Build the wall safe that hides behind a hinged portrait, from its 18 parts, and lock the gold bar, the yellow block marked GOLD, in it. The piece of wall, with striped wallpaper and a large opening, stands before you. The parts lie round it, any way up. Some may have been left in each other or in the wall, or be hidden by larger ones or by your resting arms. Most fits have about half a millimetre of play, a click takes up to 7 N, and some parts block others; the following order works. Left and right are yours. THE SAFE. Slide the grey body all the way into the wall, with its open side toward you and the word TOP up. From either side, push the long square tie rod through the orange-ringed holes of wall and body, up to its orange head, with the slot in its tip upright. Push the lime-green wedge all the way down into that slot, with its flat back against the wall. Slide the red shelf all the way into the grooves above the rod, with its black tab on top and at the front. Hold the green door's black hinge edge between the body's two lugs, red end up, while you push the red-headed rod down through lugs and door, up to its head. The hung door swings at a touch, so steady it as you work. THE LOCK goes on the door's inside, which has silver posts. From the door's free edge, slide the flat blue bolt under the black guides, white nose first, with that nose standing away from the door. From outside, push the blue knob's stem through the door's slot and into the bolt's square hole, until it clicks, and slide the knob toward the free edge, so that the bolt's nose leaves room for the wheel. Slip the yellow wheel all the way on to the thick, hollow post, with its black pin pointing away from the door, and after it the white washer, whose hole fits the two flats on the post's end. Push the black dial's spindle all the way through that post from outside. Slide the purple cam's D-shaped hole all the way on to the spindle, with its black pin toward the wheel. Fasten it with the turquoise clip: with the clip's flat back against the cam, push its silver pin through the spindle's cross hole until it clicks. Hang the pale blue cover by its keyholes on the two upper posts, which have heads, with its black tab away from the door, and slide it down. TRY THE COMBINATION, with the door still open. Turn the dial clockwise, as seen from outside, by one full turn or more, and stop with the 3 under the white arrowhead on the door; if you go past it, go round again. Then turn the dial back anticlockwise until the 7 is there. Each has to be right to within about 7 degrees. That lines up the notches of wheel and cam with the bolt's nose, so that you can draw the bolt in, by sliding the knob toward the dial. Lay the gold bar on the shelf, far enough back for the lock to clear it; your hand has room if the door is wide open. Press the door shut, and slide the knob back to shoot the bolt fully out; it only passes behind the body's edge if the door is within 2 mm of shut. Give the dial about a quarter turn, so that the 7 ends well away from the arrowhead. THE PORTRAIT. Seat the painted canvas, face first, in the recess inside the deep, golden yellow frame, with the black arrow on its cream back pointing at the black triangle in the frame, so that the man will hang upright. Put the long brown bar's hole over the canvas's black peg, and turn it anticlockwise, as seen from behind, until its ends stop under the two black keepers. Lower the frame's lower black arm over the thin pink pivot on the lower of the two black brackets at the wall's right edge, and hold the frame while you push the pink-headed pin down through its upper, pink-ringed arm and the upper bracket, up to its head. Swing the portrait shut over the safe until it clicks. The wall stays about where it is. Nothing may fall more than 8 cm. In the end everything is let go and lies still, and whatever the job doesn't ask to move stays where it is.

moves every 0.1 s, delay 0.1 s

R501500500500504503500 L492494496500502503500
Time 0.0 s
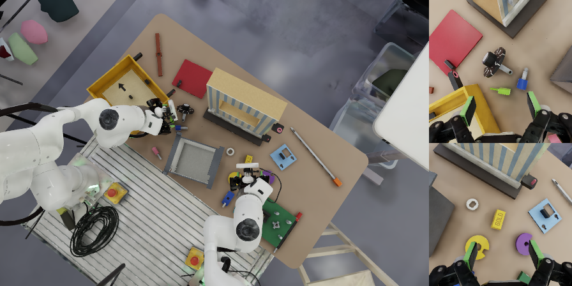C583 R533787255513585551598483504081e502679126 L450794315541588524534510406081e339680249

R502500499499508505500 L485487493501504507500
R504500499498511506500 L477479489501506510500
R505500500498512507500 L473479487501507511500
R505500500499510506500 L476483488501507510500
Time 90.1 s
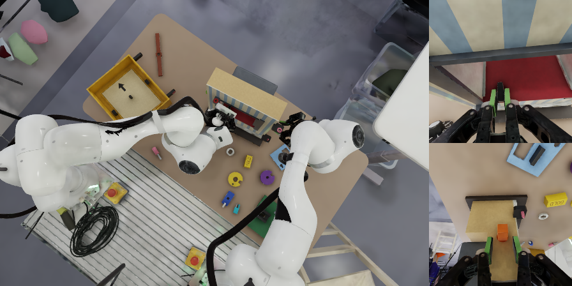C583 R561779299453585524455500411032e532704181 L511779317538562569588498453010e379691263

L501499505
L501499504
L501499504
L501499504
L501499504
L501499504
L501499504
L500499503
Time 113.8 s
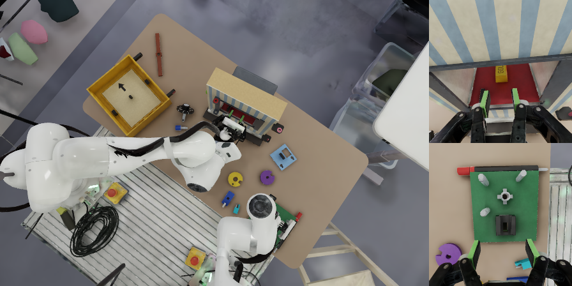C583 R548798213519597484441498419072e503679123 L520769311541544580589500454036e384694258

R500504495499501496500
R500503496499500497500
R500501498
hold
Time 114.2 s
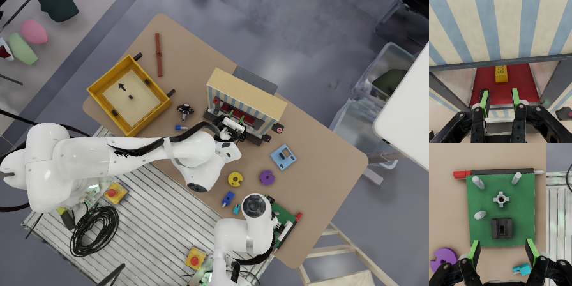C583 R547799211523596482441499420072e502679123 L520769311541544580589500454036e384694258

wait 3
R504512498
R507524496
R507529495
R506524497
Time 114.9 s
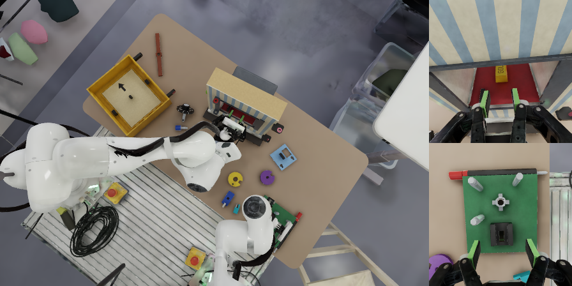C583 R549805210523596482441499419072e503679125 L520769311541544580589500454036e384694258

R505516498
R504514499
R503507500500500500460
R501502501500500500460
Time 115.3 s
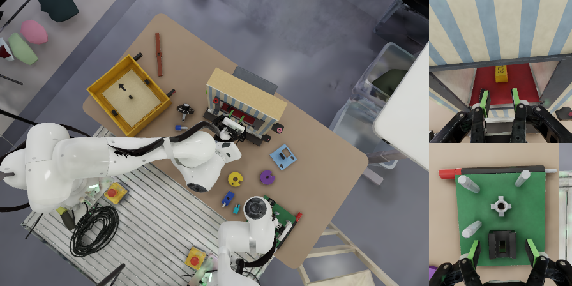C583 R551812209523596482441499419070e505679130 L520769311541544580589500454036e384694258

R501499501500500500460
R500500500500500500460
R500500500500500500460
R500500500500500500460
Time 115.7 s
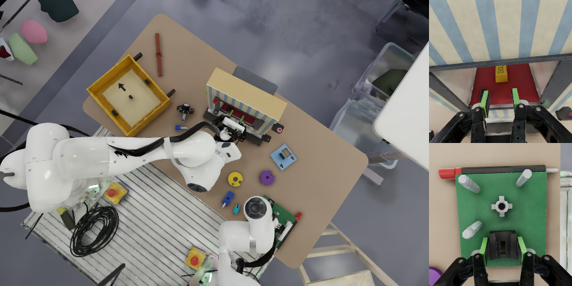C583 R551812209523596482441499419045e505679130 L520769311541544580589500454036e384694258

R500500500500500500460
R500500500500500500460
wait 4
R500495500
R500490500
R500476500
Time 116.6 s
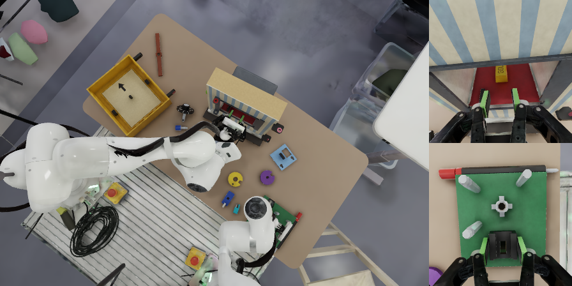C583 R551812209523596482441499419045e504679129 L520769311541544580589500454036e384694258

R500465500
R499475500
R499492500
R499504501
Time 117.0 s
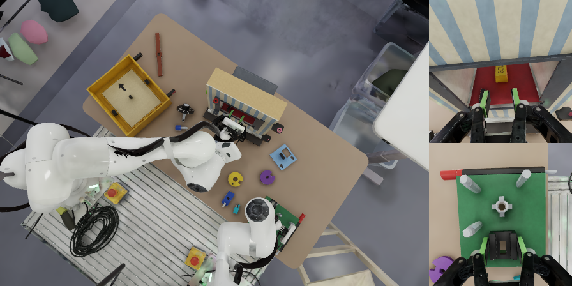C583 R551802208523596482441499419045e502679122 L520769311541544580589500454036e384694258

R500501502
R500498501
R500498501
hold
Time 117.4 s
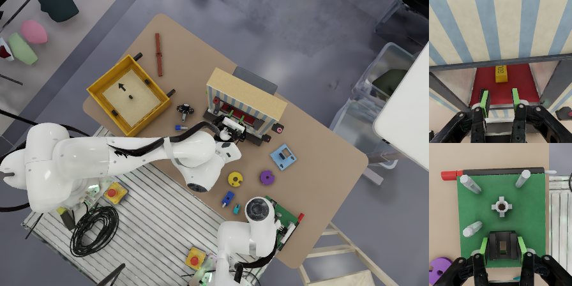C583 R551802209523596482441499419045e502679123 L520769311541544580589500454036e384694258

hold
hold
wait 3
R492496508501497503490 L493493493497501502500
R485492517503493505490 L487486486494501504500
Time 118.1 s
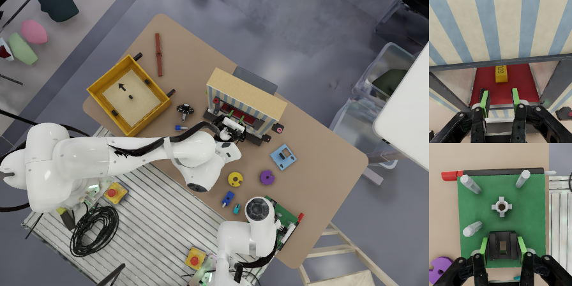C583 R550802209523596482441499419045e502679123 L519769310541545579589500454036e383693257

R478488524505491507490 L480476482492501505500
R477488523505491508490 L478475484492501505500
R480489520505492508490 L481480486492502505500
R481489521505491507490 L482478489493502504500
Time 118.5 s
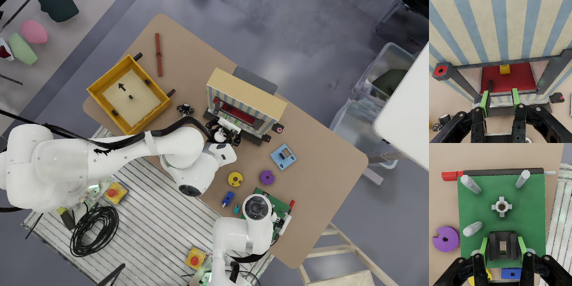C583 R542797218515599491452499412045e502679122 L512760304539556574588501453036e374688256

R478488522505490507490 L481475491493501504500
R478488521505491506490 L481476492493501504500
R479488520505491506490 L481475497493501505500
R479488520506491506490 L481474501493501505500
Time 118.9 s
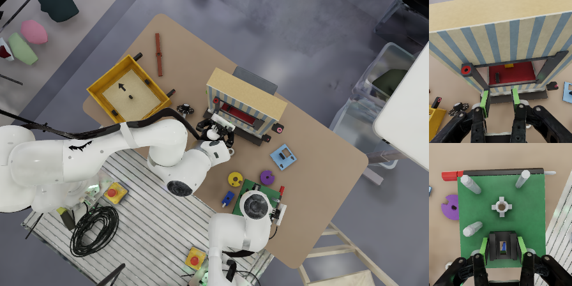C583 R533792227506600499465502406045e503679121 L505749300537565567587501451036e364684254

R479488520506492506490 L483474503493501504500
R479487519506491506490 L484474506493501505500
R478487520507490506490 L484476510492501506500
R479487519507491506490 L486475512492501505500
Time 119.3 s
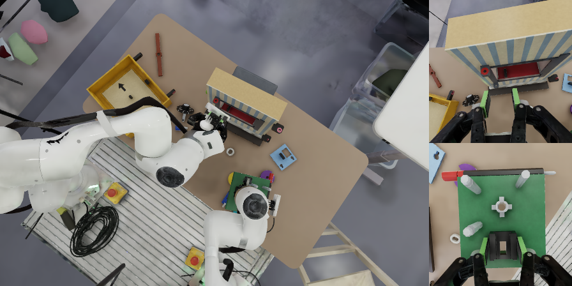C583 R524787235497600508479507403045e504679120 L498738302533574559586502450036e358682253

R478488518507491505490 L487485511491501505500
R477486520507491505490 L489497510490502506500
R479487518507492505490 L493500510491502505500
R479488517507491505490 L497498506496501502500
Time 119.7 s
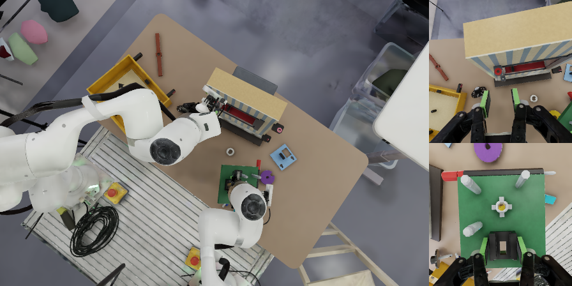C583 R514781243488598517491516402045e506679120 L493733307527583548585502448036e356682254

R478488518508490505490
R478488516507492505490
R478488516507492505490
R477488517508491505490 L499500502
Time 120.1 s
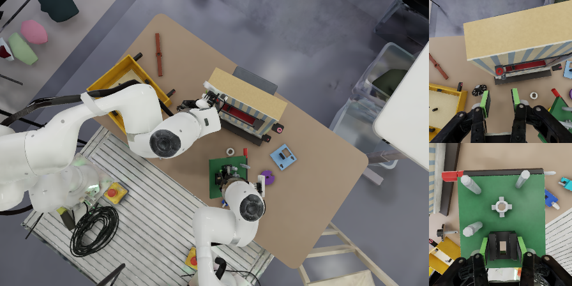C583 R504775250479595525503526403045e507679120 L493733307527585546585502447036e357682254

R478489516508492504490
R478489515508492504490
R476488516509491505490
R478490514508493505490
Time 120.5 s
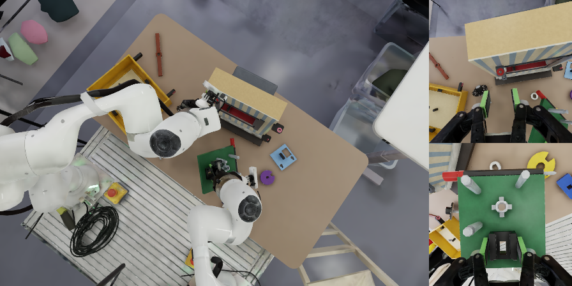C583 R494770255469590532514538408045e508679121 L492733307527585546585502447036e357682254

R479491514508493504490
R476490514510491504490
R479491512508493504490
R480493512509494505490
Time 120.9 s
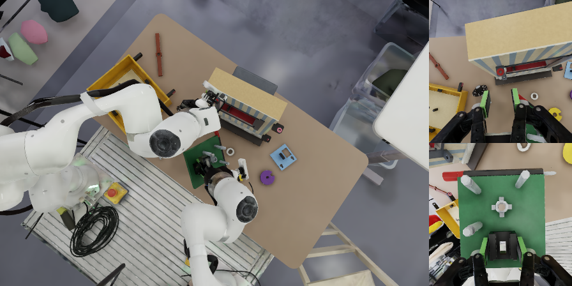C583 R483765260459583538523550416045e510679122 L492733307527585546585502447036e357682254

R476491514511492506490
R479493511509494505490
R481496510509494504490
R477495512513492505490
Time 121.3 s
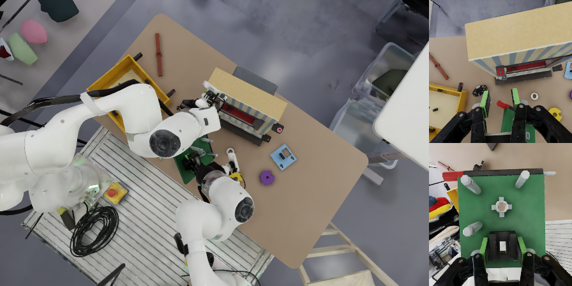C583 R474762264449574543528562426045e511679125 L492733307527585546585502447036e357682254

R469494513515492508490
R473499513515494508490
R480501511515496508490
R483502510514497508490
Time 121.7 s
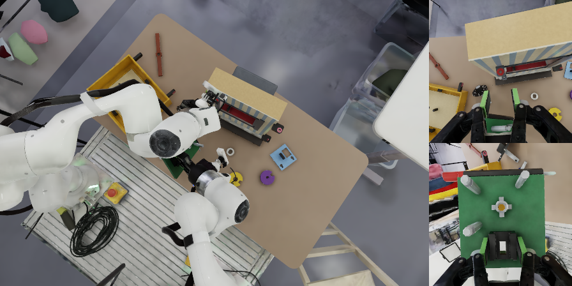C583 R462759268437558551528578444045e512679129 L492733307527585546585502447036e357682254

R488506510513499507490
R491506510514500508490
R497508510515503508490
R501510509515505508490
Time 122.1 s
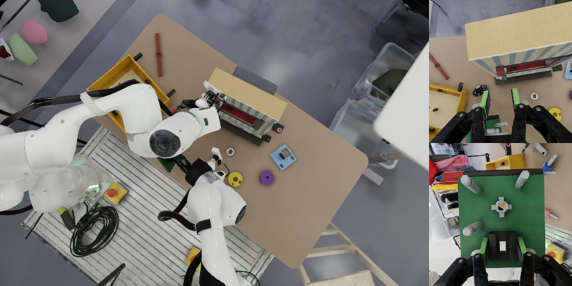C583 R456761272430539559519591463045e511679134 L492733307527585546585502447036e356682254

R508512509515508507490 L498502497504499498500
R513511509515509507490 L497504495508498495500
R521512509514511505490 L492511487512498492500
R522512507513511504490 L489513486513498491500
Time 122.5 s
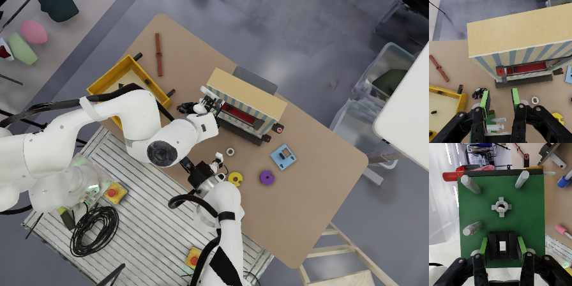C583 R460764276434517573506598482045e509679139 L492734306530579553586502449036e354682253

R515508504508508502490 L491510490509499494500
R512506502505506501490 L495506494507499496493
R513504502504506500490 L497504497507499496493
R514506502504506500490 L496507493507499496495
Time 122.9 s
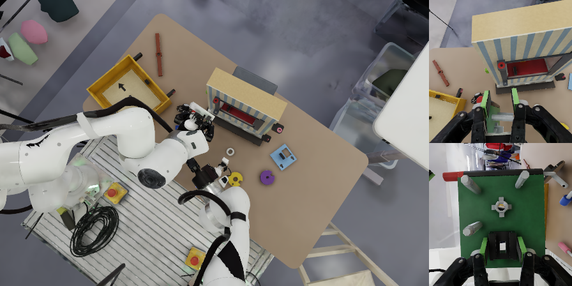C583 R466766278443506582502600494045e508680142 L489738302535569564587501450031e347681250

R511508500503505500490 L495505495505499496500
R508505501503504500490 L497502499504499497500
R508505501502503500490 L498503498504499498500
R505505500 L499504498506499496500
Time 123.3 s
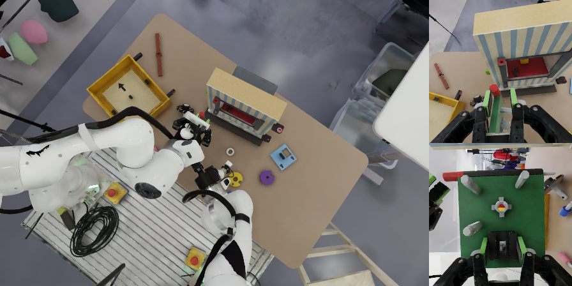C583 R470767279448501586501600500045e508680143 L487740300538562569587501451029e345680249

R502503500 L499504500509498494500
R500502499 L498507500511498493500
R500503499 L499504500507499496500
R500503499
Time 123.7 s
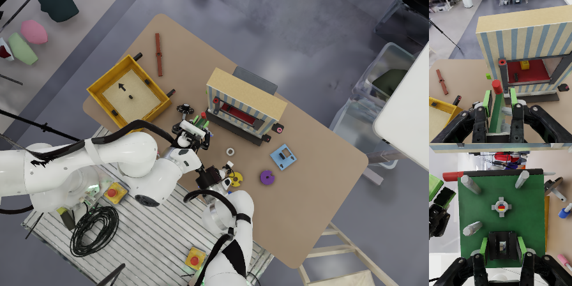C583 R471767279449500586501600500045e508680143 L487743299541550576588500453029e345680248

R500503499 L500497503
R501502499
hold
hold
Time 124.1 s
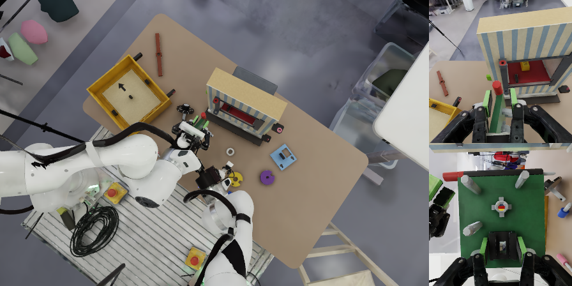C583 R471768279449501586501600500045e508680143 L487742299541549577588500453029e345680247

hold
hold
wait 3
L501502505
L502504509
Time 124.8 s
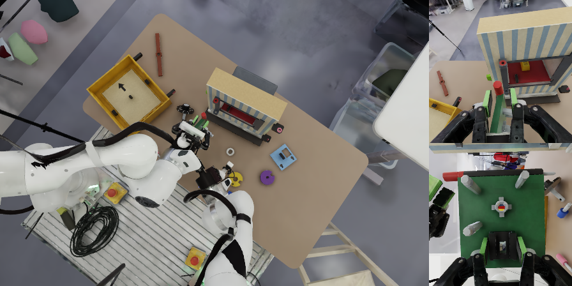C583 R471768279449501586501600500045e508680143 L486742299541549577588500453029e345680248

L503506511499500499500
L503505508
L502502505
L503502504
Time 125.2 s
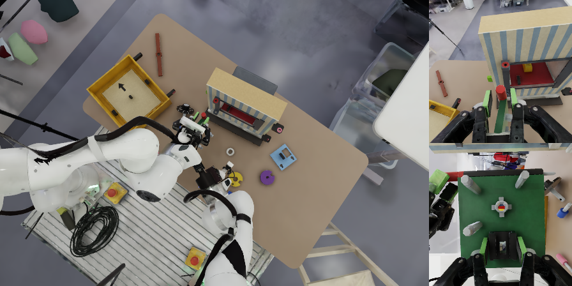C583 R471768279449501586501600500045e508680143 L487744303541550576589499454029e346681248

L504504505
L505505507
L504503505
L503501503500500499471
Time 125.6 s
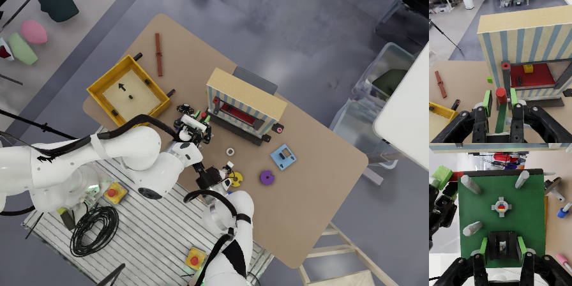C583 R471768279449501586501600500045e508680143 L488745305541550576589499454029e347681249

L502500501500500499471
L501501501501501500474
L501501501501501500482
L501501501500500500484
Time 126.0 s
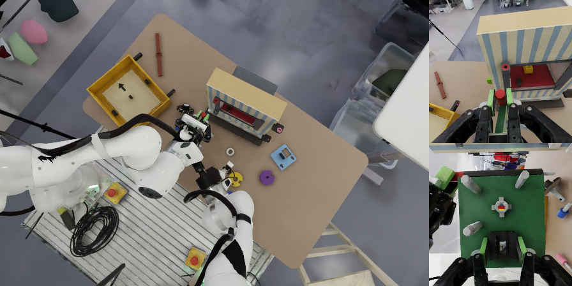C583 R471768279449501586501600500045e508680143 L488745305541550576588499453017e348681249

L501500501500500500484
L501500500500500500484
L500500500
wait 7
L500498500
L500495500
L500490500
L500486500
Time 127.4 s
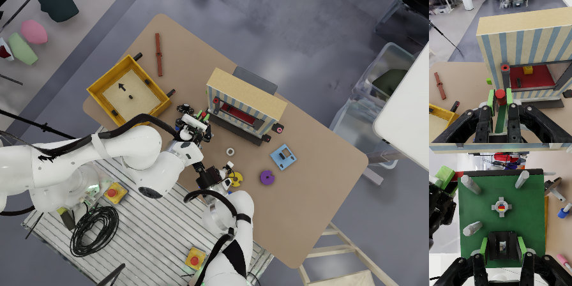C583 R471768279449501586501600500045e508680143 L488745305541549577588499453017e347681249

R499503499 L500479500
R500503499 L499475500
R500502500 L499469501
L499465501
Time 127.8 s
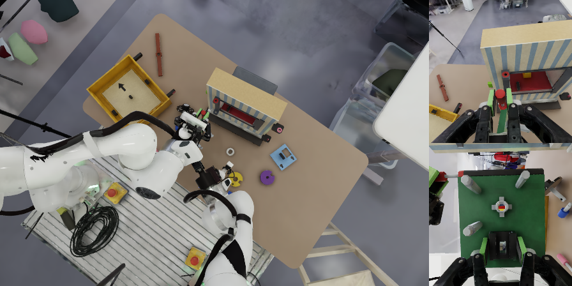C583 R471768279449501586501600500045e508680143 L488736305541549576588499453017e345680248

L499462501
L499461500
L499461499
L499461499
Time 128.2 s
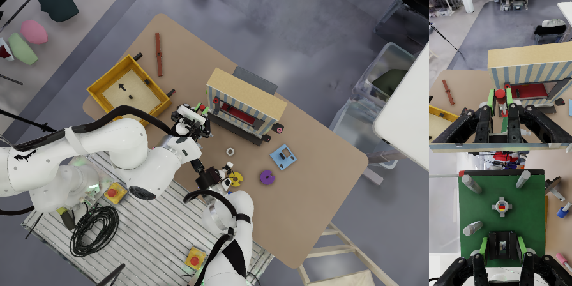C583 R471768279449501586501600499045e508680143 L488721306541549577588499453016e343680247

L499463498
L499465498
L499468498
L499468498
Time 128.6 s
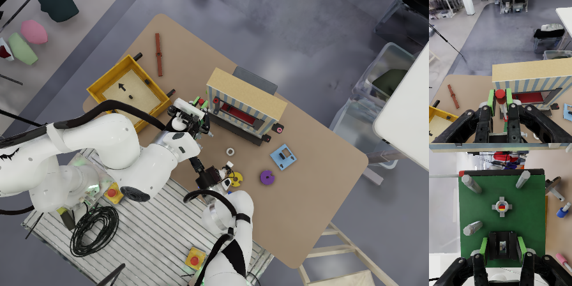C583 R471768279449501586501600499045e508680144 L488705306541549577588499453016e342680247

L499472498
L500476498
L501489497
L501497497
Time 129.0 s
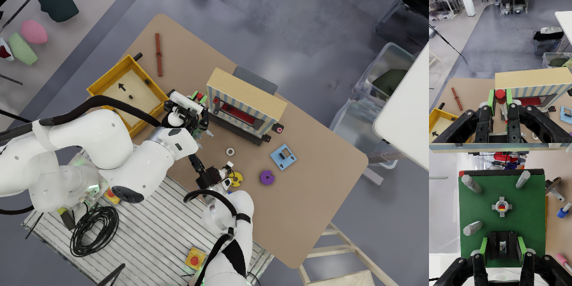C583 R471768279449501586501600500045e508680144 L487694306541549577588499453016e342680247

L500502497
L499500498
L499500498
L499500498
L499500498
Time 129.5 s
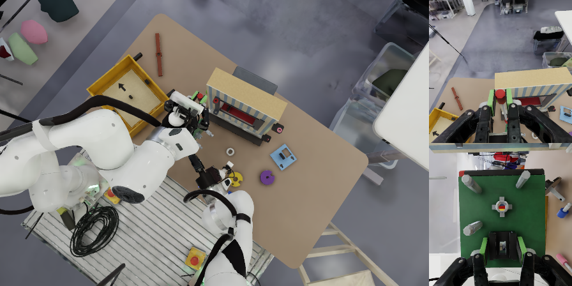C583 R471768279449501586501600500045e508680144 L488694306541549577588499453016e342680247

hold
hold
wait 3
R508501510 L508498508
R515502518501500501490 L513498514
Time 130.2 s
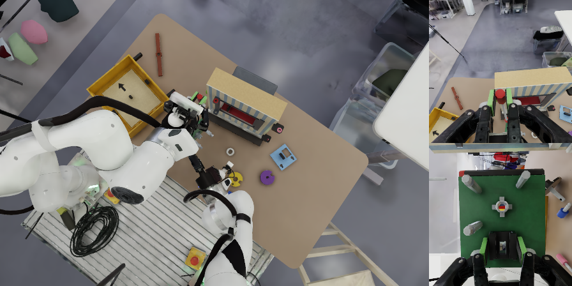C583 R472768279449501586501600500045e507680144 L488694306541550576588499453016e343680247

R516503522 L517498517
R508504514 L512499511
R501501505 L509496508
L509497508500499500490
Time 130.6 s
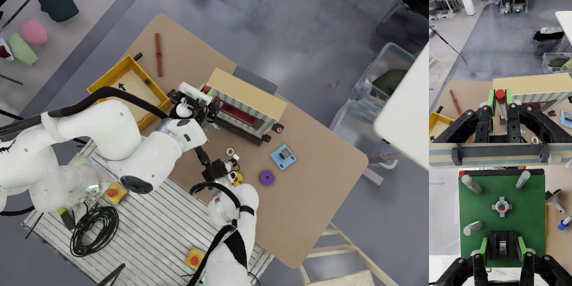C583 R477769286449500586500600500045e506681150 L492694311541550576588499453016e348681249

L510499509
L508499507
L506497506
L505498506
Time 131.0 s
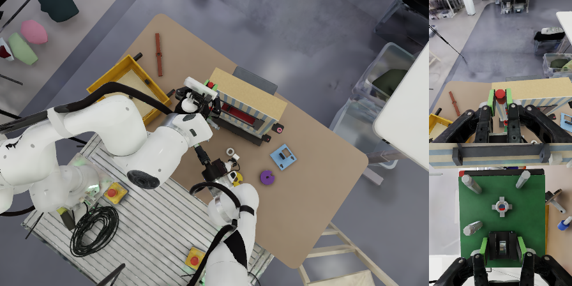C583 R477769286449500586500600500045e506681150 L495693314540550577589499454016e351681251

L507500506
L507499506
L505498504
L503499502
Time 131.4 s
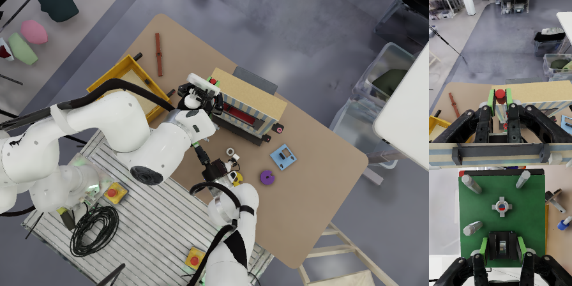C583 R477769286449500586500600500045e506682150 L497693316540550577589499454016e353681252

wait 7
R502500503
R504500506500501500490
R505499508
R502499505
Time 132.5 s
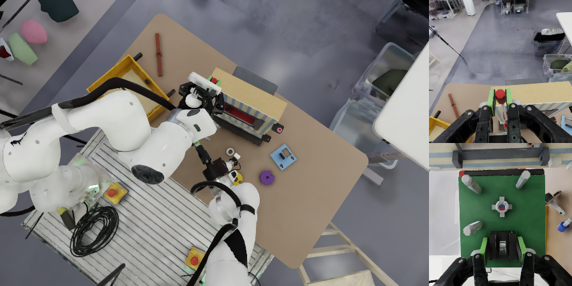C583 R478769287449500586500600501045e506682150 L498693316540550577589499454016e354682252

hold
hold
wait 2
R499500500500501499490
hold
